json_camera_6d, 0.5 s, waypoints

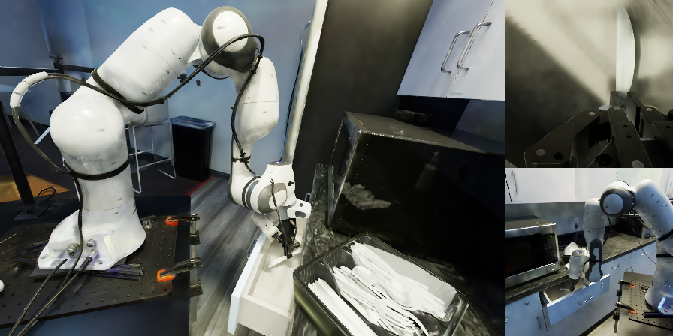R 129 308 725, 14 94 30, -41 -22 88, 11. Camera 431, 12 -91 -39
{"arm": {"position": [0.129, 0.308, 0.725], "rotation": [-0.901, 0.245, -0.358, -0.412, -0.223, 0.884], "gripper": 0.011}}

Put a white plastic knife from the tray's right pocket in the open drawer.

{"arm": {"position": [0.134, 0.321, 0.732], "rotation": [-0.915, 0.237, -0.325, -0.380, -0.243, 0.893], "gripper": 0.000}}
